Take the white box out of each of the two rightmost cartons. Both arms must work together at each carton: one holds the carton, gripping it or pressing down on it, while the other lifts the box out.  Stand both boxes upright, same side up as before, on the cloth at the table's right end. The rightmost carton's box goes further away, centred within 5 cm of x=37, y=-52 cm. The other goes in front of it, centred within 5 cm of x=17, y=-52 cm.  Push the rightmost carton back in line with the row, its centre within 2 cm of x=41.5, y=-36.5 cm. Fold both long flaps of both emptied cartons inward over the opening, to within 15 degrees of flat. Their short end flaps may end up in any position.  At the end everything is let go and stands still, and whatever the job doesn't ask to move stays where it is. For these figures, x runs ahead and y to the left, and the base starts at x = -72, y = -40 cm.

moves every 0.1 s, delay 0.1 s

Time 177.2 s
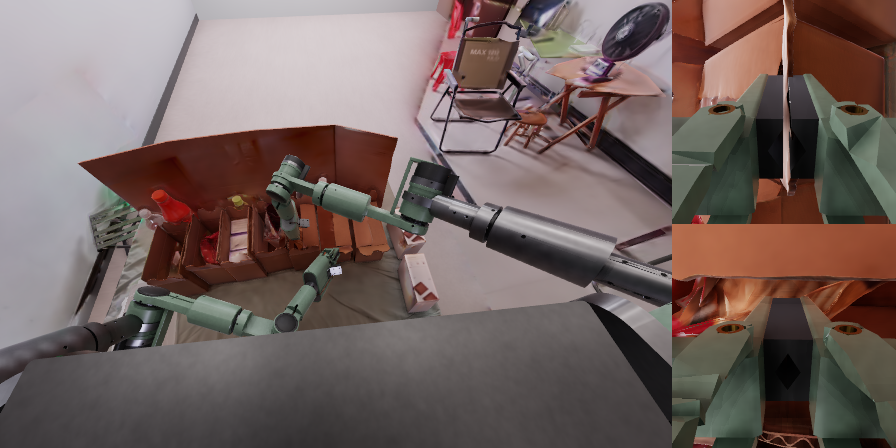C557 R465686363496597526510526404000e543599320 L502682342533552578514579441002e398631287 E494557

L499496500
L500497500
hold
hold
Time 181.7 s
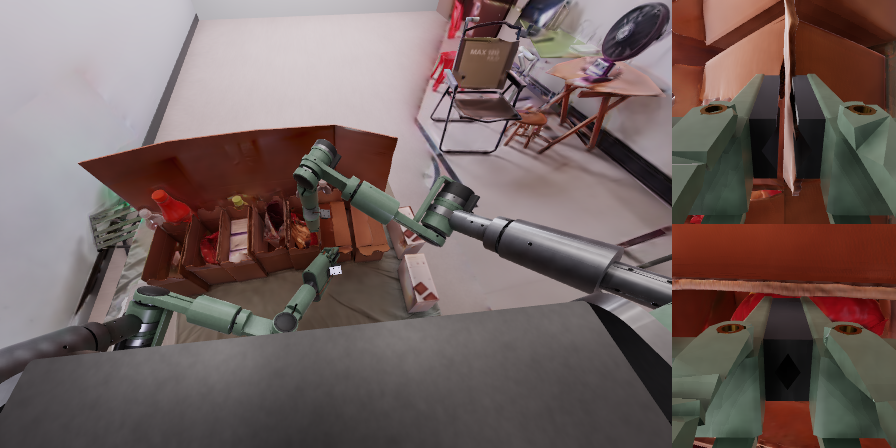C557 R482674364496597526511526404000e557610321 L502682342533553578513579441015e397631287 E494557

R497468500 L500500500500500500506
R498467501500498499540 L497497495
R500469500499497499540e492489505 L494494490
R505477501497490498540e498492507 L489487483499501500500
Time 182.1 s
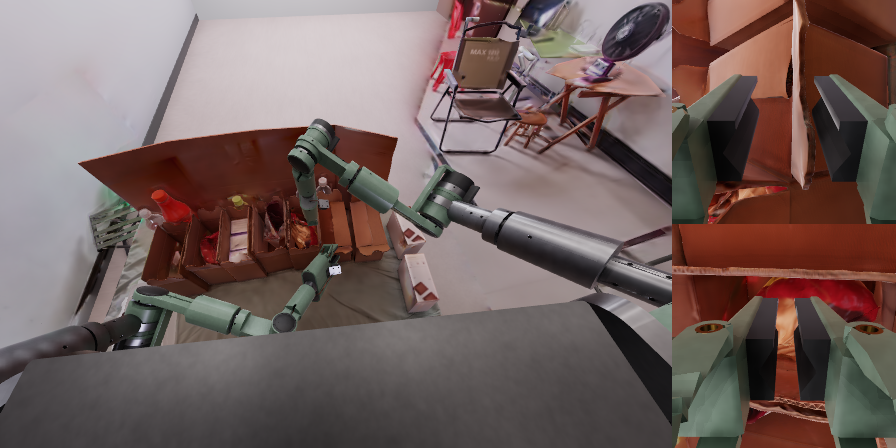C557 R482660365497597525513525404028e555605325 L501680341533552578514580441028e395632286 E494557

R509486501495483497540 L484482475499502500500
R511489501494483497534 L479481476500501499540
R512490502494483497523 L474482480500501500540
R512491502494482497509 L472483483500500500535
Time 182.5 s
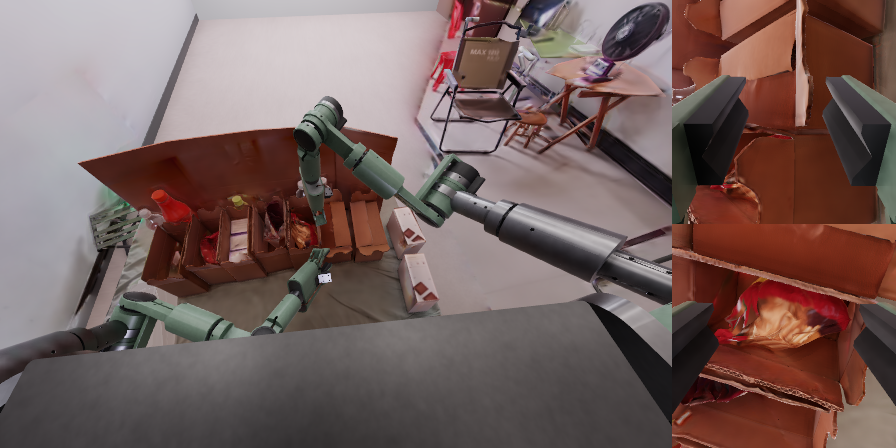C557 R486654365496599515540516410072e556601329 L492671331536553577512579440058e388632283 E494557

R512491502495482497500e503494507 L471483485500500500516
R512491501495483497500e501494505 L471483486500500501506
R512491501494483497500 L471483486e475502481
R511491501495484497500 L479488489e479503481
